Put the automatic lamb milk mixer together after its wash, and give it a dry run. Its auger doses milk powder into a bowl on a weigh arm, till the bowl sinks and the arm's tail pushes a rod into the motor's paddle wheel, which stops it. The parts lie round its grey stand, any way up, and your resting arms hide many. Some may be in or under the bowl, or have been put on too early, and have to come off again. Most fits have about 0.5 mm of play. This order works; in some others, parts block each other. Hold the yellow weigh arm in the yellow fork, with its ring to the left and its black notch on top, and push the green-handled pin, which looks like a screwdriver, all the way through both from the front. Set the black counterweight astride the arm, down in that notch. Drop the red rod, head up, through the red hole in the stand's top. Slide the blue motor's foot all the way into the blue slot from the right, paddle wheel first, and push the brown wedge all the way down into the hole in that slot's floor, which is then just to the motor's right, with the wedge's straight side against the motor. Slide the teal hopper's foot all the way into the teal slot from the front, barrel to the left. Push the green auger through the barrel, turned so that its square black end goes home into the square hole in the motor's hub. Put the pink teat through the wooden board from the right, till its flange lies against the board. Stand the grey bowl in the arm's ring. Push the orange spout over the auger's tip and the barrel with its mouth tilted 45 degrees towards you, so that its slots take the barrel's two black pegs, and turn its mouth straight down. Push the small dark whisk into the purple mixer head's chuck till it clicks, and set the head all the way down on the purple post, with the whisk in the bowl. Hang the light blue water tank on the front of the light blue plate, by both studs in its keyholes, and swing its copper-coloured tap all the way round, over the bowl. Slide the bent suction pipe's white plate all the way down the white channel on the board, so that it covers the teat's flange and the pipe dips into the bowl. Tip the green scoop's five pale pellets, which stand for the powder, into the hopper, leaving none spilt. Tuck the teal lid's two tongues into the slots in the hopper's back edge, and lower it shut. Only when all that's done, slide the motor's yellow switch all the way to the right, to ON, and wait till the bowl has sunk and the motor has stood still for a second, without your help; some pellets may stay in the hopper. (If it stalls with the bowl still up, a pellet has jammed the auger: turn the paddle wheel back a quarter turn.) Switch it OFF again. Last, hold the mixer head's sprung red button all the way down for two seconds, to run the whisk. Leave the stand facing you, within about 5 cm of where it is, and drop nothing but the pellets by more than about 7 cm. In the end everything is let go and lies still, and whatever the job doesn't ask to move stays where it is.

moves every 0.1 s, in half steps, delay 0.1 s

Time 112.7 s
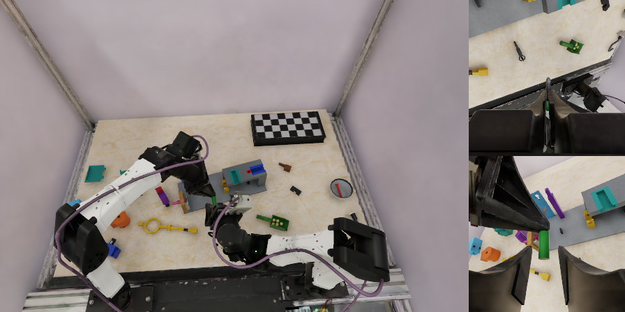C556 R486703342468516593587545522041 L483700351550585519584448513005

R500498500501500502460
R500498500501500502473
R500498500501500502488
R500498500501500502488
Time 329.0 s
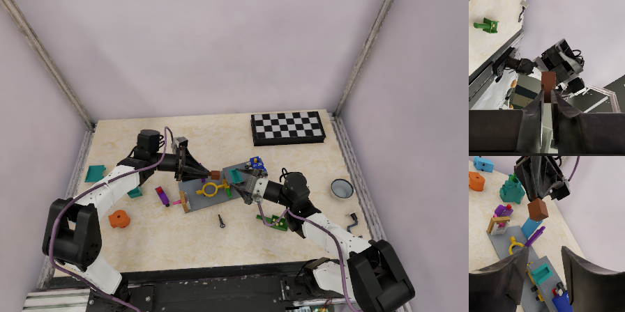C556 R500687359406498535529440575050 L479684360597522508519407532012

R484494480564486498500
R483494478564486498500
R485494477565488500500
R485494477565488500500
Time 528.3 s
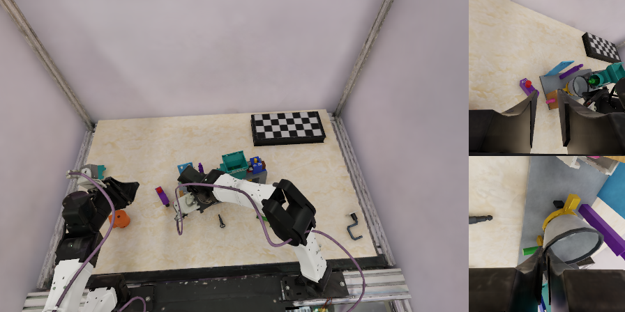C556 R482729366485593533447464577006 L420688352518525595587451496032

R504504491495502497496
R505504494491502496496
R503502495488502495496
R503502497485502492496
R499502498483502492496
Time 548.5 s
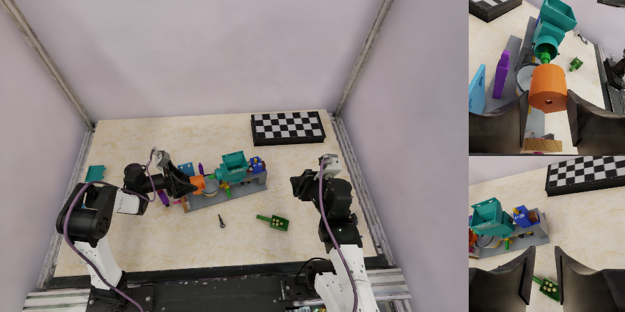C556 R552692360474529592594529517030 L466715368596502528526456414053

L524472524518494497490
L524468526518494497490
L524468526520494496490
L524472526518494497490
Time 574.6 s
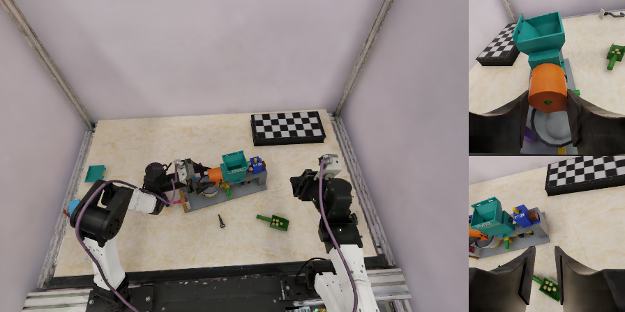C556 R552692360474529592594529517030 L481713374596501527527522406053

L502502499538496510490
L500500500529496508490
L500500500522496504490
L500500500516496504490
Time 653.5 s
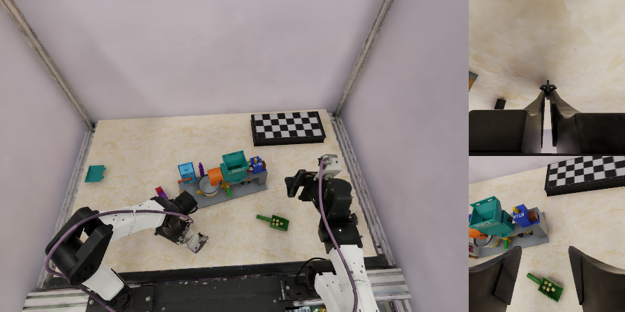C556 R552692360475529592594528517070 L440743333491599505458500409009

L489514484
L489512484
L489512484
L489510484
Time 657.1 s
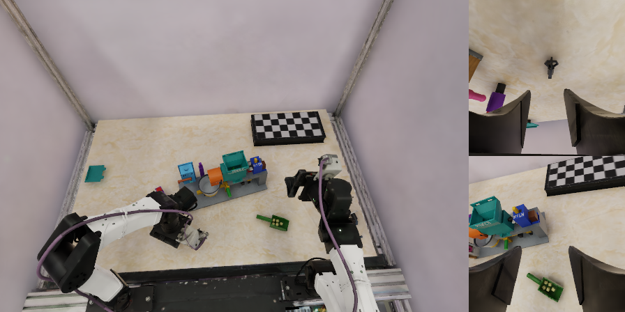C556 R552692360475529592594528517070 L441733333491599504464501407051

L480426525503440495500
L478432519501440496500
L478440517499440496500
L477446515497438497500
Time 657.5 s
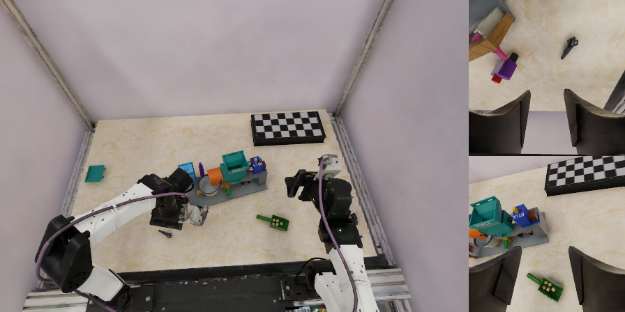C556 R552692360475529592594528517070 L440720339494599509490508401052

L480452516497438497500
L480458518497438497500
L483466520497438497500
L484468523496438495500
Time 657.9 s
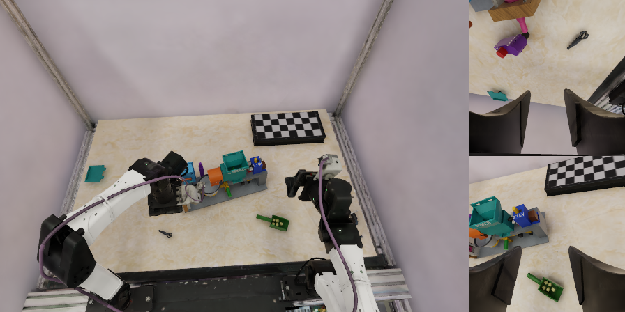C556 R552692360475529592594528517070 L438710344495599511518511402052

L485472525496438495500
L485474527498438494500
L487480527498438494500
L487484527498438494500
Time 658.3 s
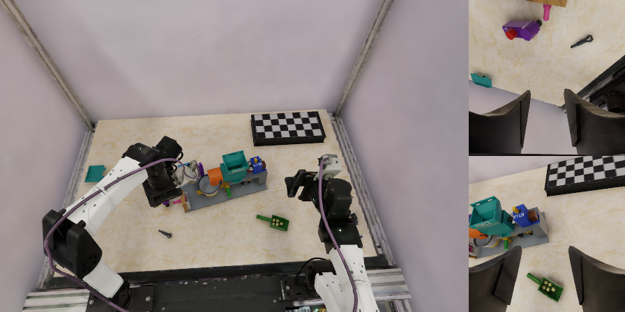C556 R552692360475529592594528517070 L436703348495599511545512412052

L488490529498438494500
L488494531500438494500
L488498531500438494500
L489502532502438493500
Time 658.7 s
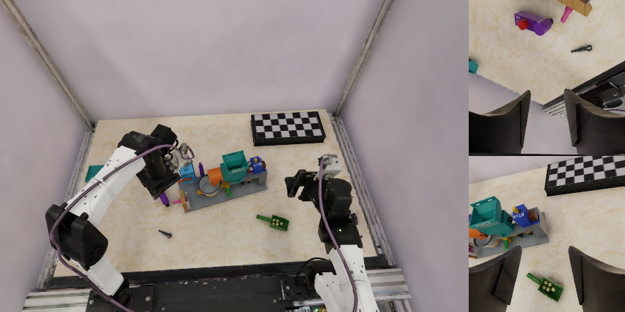C556 R552692360475529592594528517070 L435699353495599512568512428052

L489508534502438493500
L487514535502438493500
L488522537502436493500
L490526536504436493500
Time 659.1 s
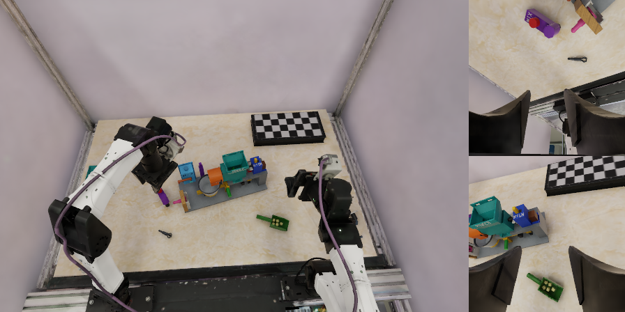C556 R552692360475529592594528517070 L433698357494599513586511450052

L490532538504436493500
L491536540506438492500
L493544546510438493500
L492550550512436492500
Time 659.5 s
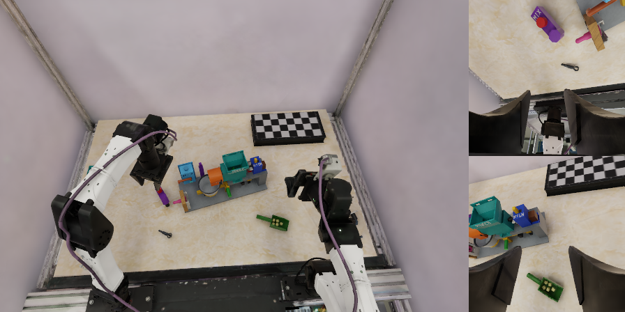C556 R552692360475529592594528517070 L432700359493599511597509476052

L493562548512438492500
L491574542508438493500
L490582538507440494500
L491582540507444494500
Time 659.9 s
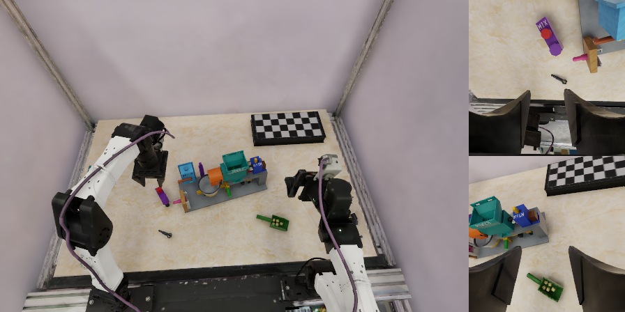C556 R552692360475529592594528517070 L431706362493599514600506504052

L490580538509448495500
L490580536509452495500
L489576532508456498500
L489572532508460498500
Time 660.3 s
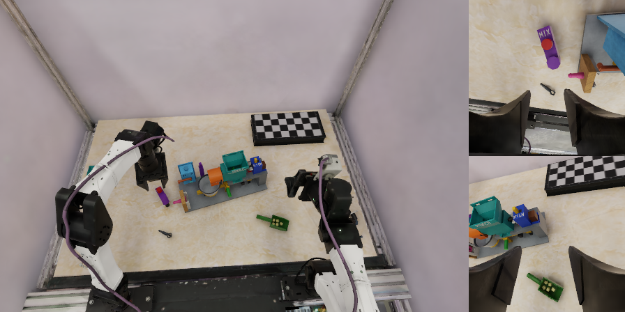C556 R552692360475529592594528517070 L431714364493599514596503527052

L488566531508464500500
L485564527506468500500
L484562523506472500500
L482560524504474501500
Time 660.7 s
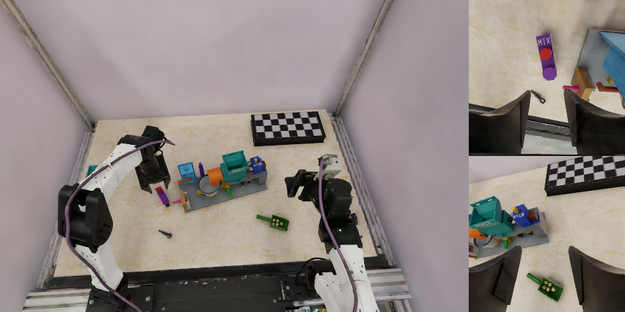C556 R552692360475529592594528517070 L431720366493599515591500541052

L483552520505480503500
L482548518503484503500
L484546515503486503500
L483544513503486503500
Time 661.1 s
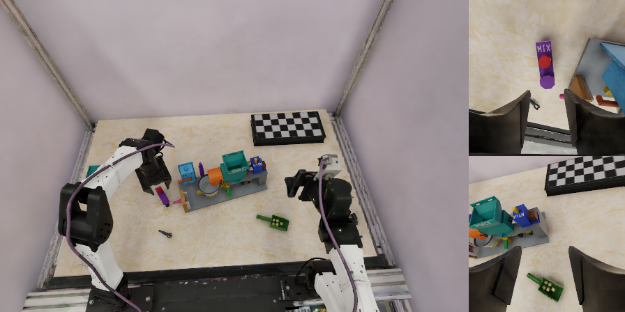C556 R552692360475529592594528517070 L431724367493598516588499548052

L481548512501484504500
L481548512501484504500
L479548513501484504500
L480544510501488504500
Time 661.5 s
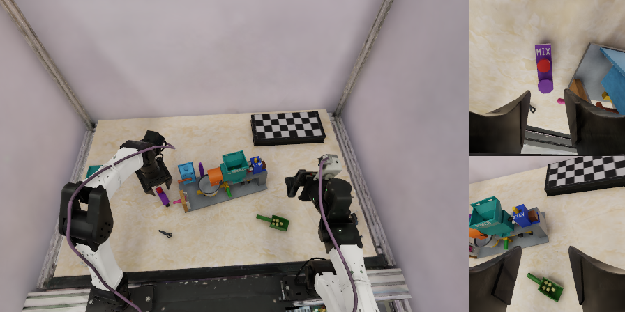C556 R552692360475529592594528517070 L432727367493598516585498552052

L480538510502490506500
L480532510502494506500
L480530510500494506500
L481530508500496506500
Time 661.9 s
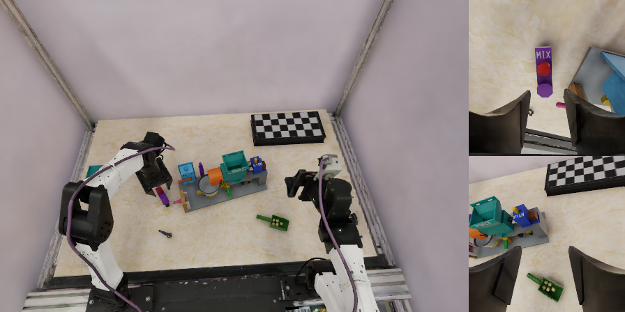C556 R552692360475529592594528517070 L431728367493598517584497554052

L481530506500496506500
L483526505499496504500
L487516504
L493504506
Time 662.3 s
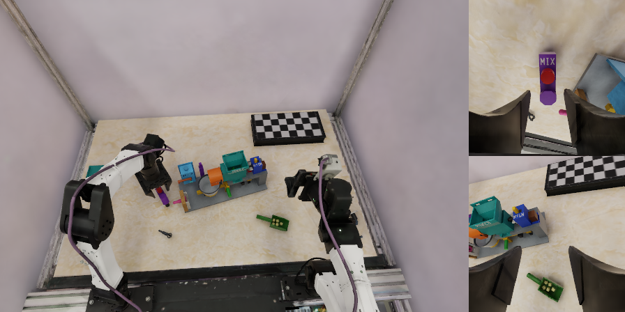C556 R552692360475529592594528517070 L429732368491598516583499555052

hold
hold
hold
hold
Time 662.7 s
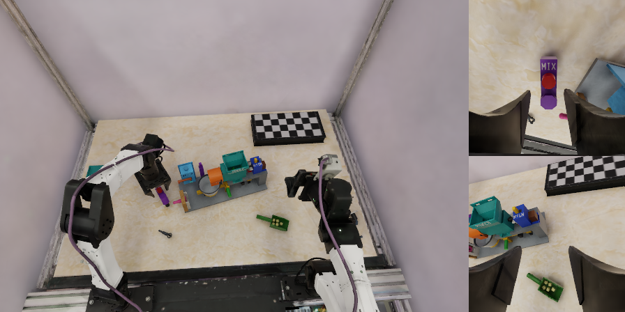C556 R552692360475529592594528517070 L429732369490598517583499556052

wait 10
L501518502
L499532504
L499534504
L500542506
L499542511
L498538513504502499500
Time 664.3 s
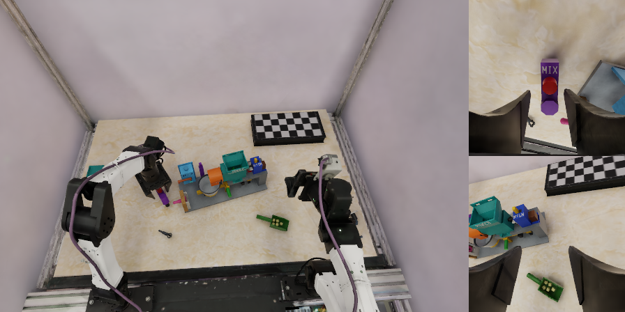C556 R552692360475529592594528517070 L429735368490598516583500556052

L498534513
L498530513
L496530514
L495528512
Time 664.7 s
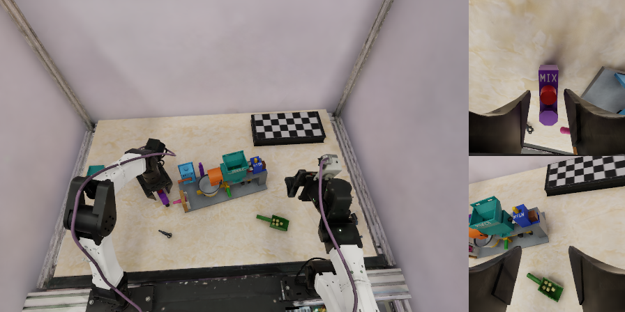C556 R552692360475529592594528517070 L429739369490598517583499556052

L494528508
L494528508
L494524508
L496520507
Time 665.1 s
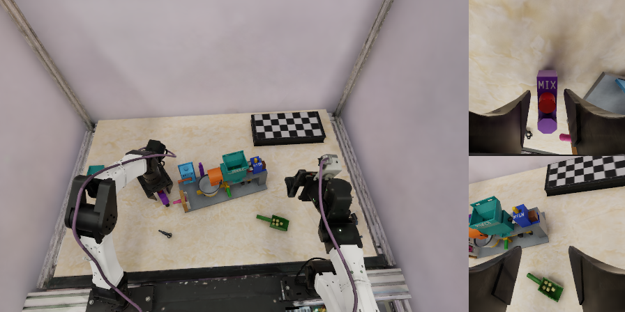C556 R552692360475529592594528517070 L429741370490598517583499556052

L495516506
L495512506
L495512506
L495512504
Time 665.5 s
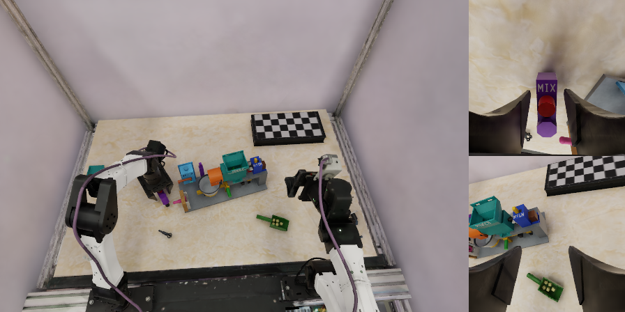C556 R552692360475529592594528517070 L429742370490598517583499556052

L497512503
L498508501
hold
hold
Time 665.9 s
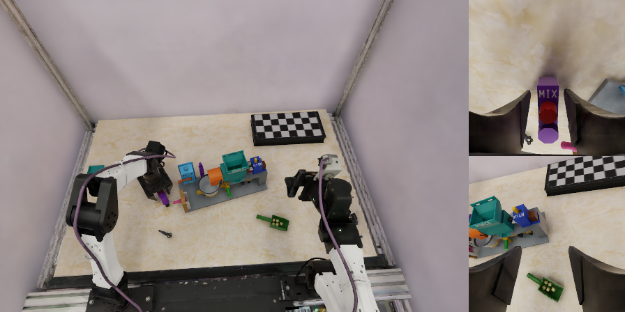C556 R552692360475529592594528517070 L428743370490598517583499556052

hold
hold
hold
L499500498500498500460
L500498500500498500460
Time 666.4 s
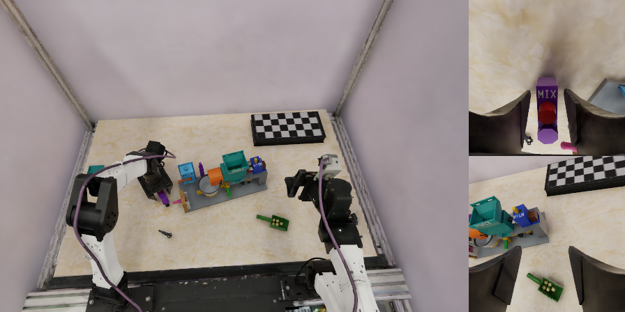C556 R552692360475529592594528517070 L428744370490598518583498555046

L500498500500498500461
L500498500500498500478
L500498500500498500477
L501498502500498500477
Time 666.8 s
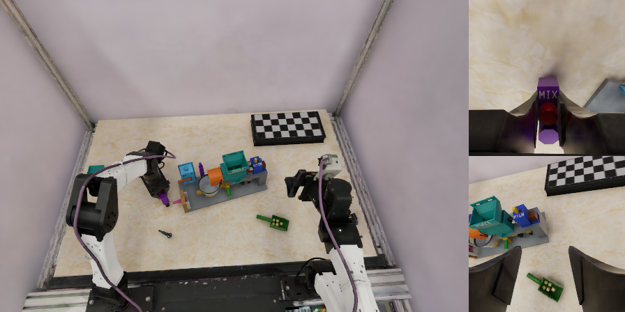C556 R552692360475529592594528517070 L428744370490598517583498555024

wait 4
R471504494496494495468 L500484500
R442508486493486490468 L500468500
R417512479489480484477 L500454500
R443504483492488488500 L502454506
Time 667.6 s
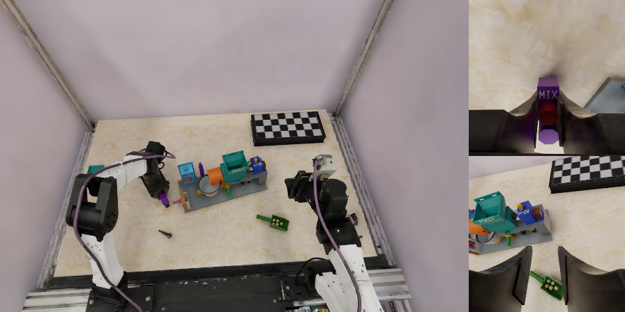C556 R546693358470531590594526523039 L428743369490598516583500556024

R455502488492494486500 L502448508510500499490
R455502490493496483500 L502444506516502497490
R435502486491492482500 L500434506520502496490
R422504481491488482500 L497428503526502495490
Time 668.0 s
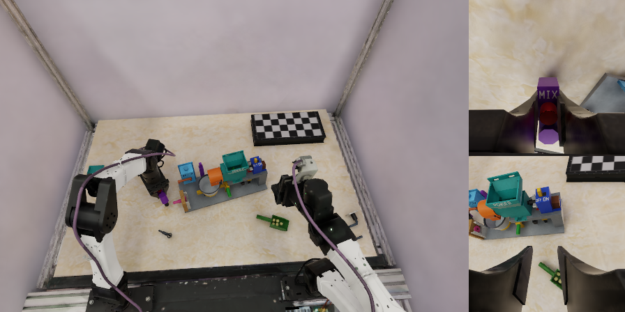C556 R535696355463538585593521531039 L428740370490598516583499556024

R428506483491492482500 L496430499529504493490
R433506484491496484500 L493438496531504493490
R431504485494496485500 L491436498537506491490
R429504485494494485500 L490434503541508490490
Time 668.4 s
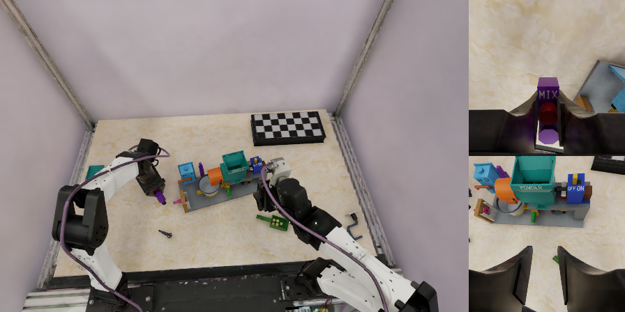C556 R521699350458547577590514541039 L427732367492596526582492556024

R429504485494494485500 L488430503543510491490
R427500486494494487500 L484426503545510491490
R425502485494492487500 L482426501548510492490
R424506483492492488500 L480426497548510492490
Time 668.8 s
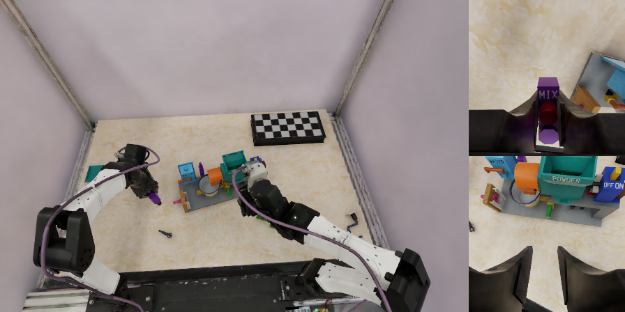C556 R508702347456555571587509548039 L424725364496592540582480554024

R422508481492490486500 L477426494548512492490
R422510481492490486500 L477424494548514492490
R422510481494490485500 L475426493548514492490
R421514479494488485500 L474426489548514494490
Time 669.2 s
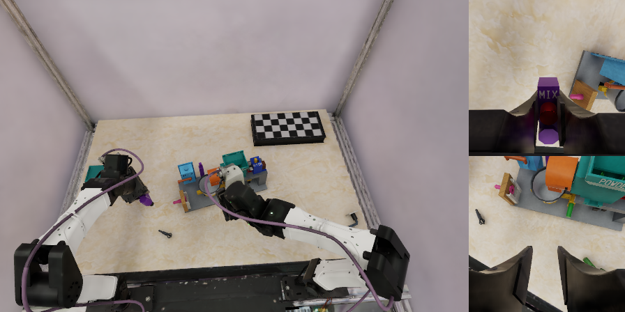C556 R495705343454562564583505555039 L419717359500583555581467549024

R421516479494488485500 L475426486548514494490
R421516479491486484500 L475426485548516494490
R420518477491486484500 L475424485548516494490
R420520476491484482500 L474424483549518496490
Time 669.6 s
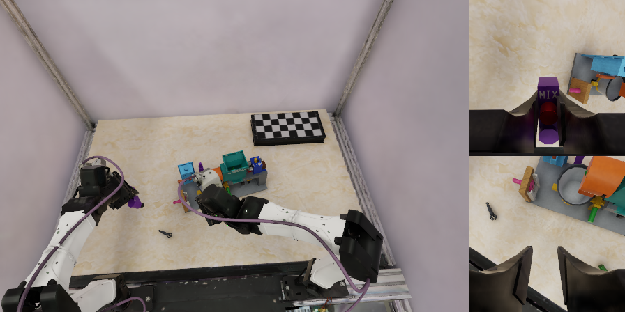C556 R482708340454568557579502562039 L412709354504572569579456542024

R423524471489482482500 L477424480547518497490
R422530469486480481500 L479424479548520499490
R424536468486478481500 L481424477548522499490
R426536468486476479500 L483426476548522499490
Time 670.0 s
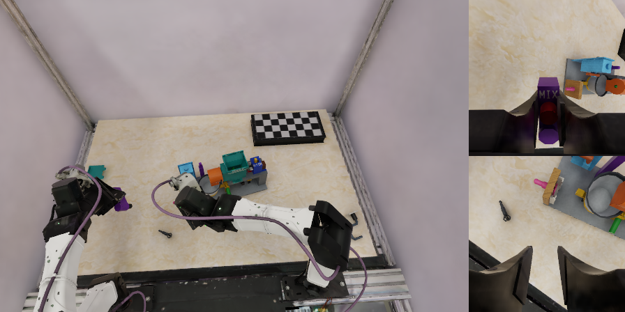C556 R469712338455574550574499568039 L405700349506559581577446534024

R428542467485472477500 L482426474548524500490
R428546467484470475500 L486424473548526500490
R434546467484470475500 L490426474549526502490
R443552469484468473500 L492424473549528502490
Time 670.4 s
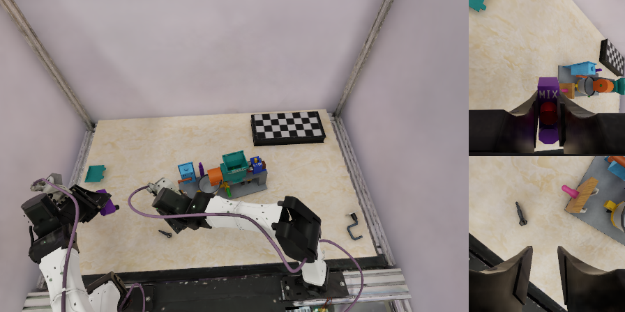C556 R455718335456580540566498575039 L398692343507544590574437525024

R456554469486468473500 L498426473547528505490
R467550472486470473500 L500430477545528505490
R480538475487474479500 L508442485538526508490
R491534478488476481500 L519458492528526511490
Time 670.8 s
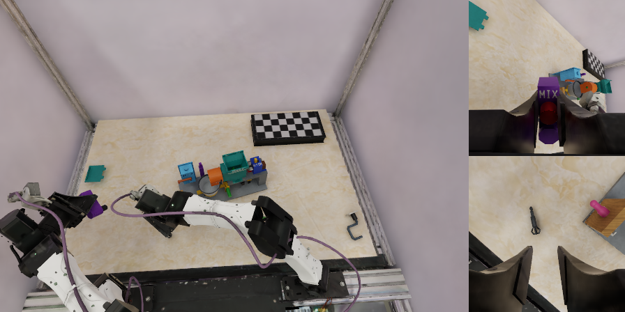C556 R446726334460587530557497582039 L393684338510527596571431513024

R498530480491478482500 L522470498520522511490
R495526485491480484500 L521480500516518512490
R497526488492484486500 L513484500514514511490
R501526489492484486500 L511486501512510511490
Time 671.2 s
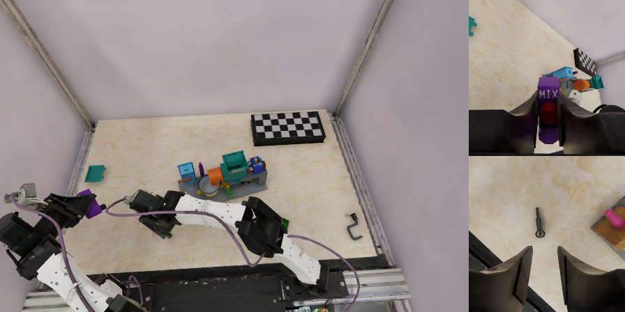C556 R444729333463590524550497587039 L394681338515521596571430504024

R504524491492486486500 L509488502510510512490
R504522493492486488500 L506490500507508510490
R503522495494488487500 L504494501506506507490
R507518496495490489500 L502498501504504505490
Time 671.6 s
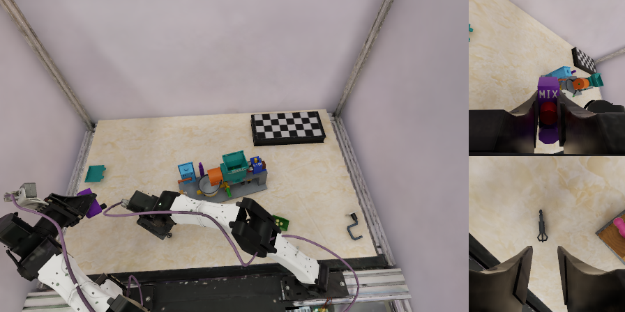C556 R442732332465592520546498589039 L395680338518518597574432499024

R507512496495492491500
R510506497496494493500
R510502497496496493500
R507502496496496495500
